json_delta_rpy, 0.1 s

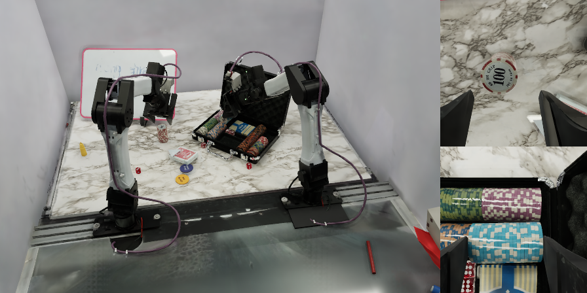R 454 -108 88, 56 66 -51, 75 -66 -2, 67. L 400 161 111, 55 -21 -81, -35 -94 0, 61. Camera -797 143 928, 77 -13 -63, -17 -99 0

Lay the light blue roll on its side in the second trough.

{"right": {"grip": 0.31}, "left": {"grip": 0.72}}
